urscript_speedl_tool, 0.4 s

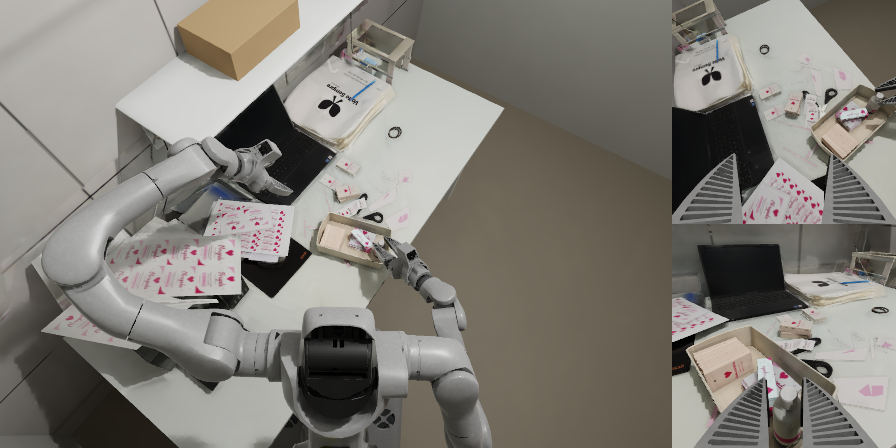R 158 1264 586, -44 49 75, 86 0 51, 37. L -163 992 670, 34 84 42, 54 20 -82, 96. Camera 1374, 0 89 46, 100 0 0

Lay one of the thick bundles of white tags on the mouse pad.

speedl(in_tool([0.068, 0.001, -0.038, -0.01, 0.01, 0.00]), a=5) # right
rq_move(50) # right
speedl(in_tool([0.000, 0.000, 0.000, 0.00, 0.00, 0.00]), a=5) # left
rq_move(46) # left
